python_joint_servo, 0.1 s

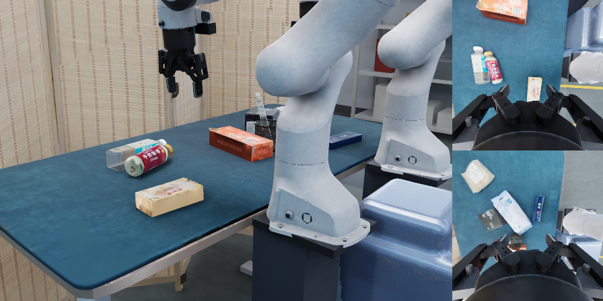R joints 0 -40 1 -154 -1 112 45, 322 -250 300, -3 -2 -100, -100 -2 3, 85. L joints 2 -39 8 -161 0 121 54, 317 291 252, 0 -10 -99, -100 -1 0, 85. Camera -563 1081 481, 65 -69 -30, -73 -69 0
right.servo_j([-0.003, -0.705, 0.019, -2.696, -0.010, 1.961, 0.778])
right.gripper.move(0.085)
left.servo_j([0.044, -0.684, 0.147, -2.812, -0.004, 2.117, 0.939])
left.gripper.move(0.085)

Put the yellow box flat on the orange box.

left.servo_j([0.074, -0.594, 0.265, -2.871, 0.016, 2.243, 1.095])
